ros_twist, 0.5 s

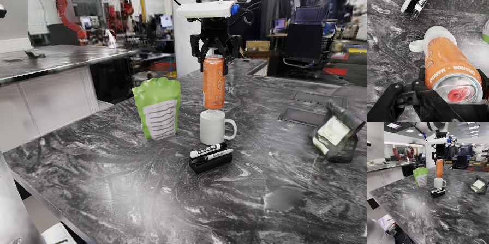R 578 -20 241, 0 0 -100, -17 98 0, 67. Camera 42 -375 402, 66 60 -46, 66 -75 -4

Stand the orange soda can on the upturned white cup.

twist: {linear: {x: -0.002, y: 0.003, z: -0.030}, angular: {x: 0.00, y: 0.00, z: 0.00}}
gripper: {position: 0.026}
